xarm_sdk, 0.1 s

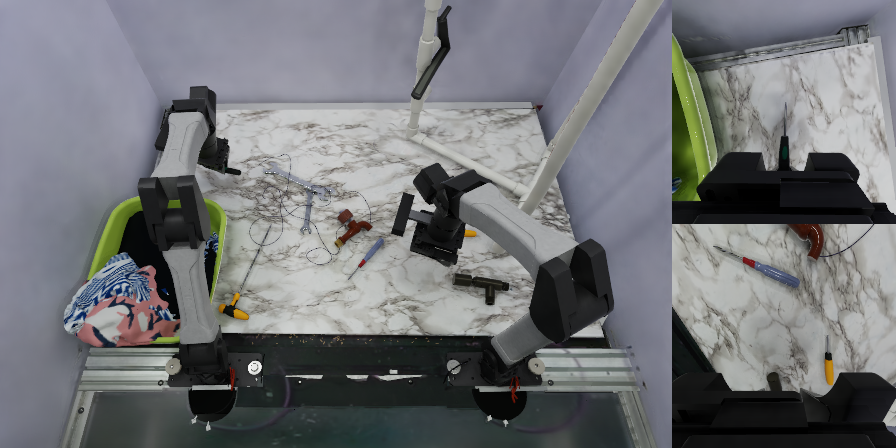R 236 -220 96, 3 2 -100, 95 -32 2, 53. L 489 332 77, 21 23 -95, 96 -24 15, 14. Camera -161 44 948, 49 0 -87, 0 -100 0
right.set_servo_cartesian([235.5, -219.5, 95.7, 178.7, -1.5, 71.3])
right.set_gripper_position(606)
left.set_servo_cartesian([489.1, 332.3, 77.5, 170.9, -15.9, 78.4])
left.set_gripper_position(165)

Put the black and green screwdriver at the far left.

right.set_servo_cartesian([277.0, -145.7, 96.6, 177.6, -7.0, 56.4])
right.set_gripper_position(675)
left.set_servo_cartesian([499.6, 378.4, 87.9, 173.4, -19.8, 47.8])
left.set_gripper_position(0)
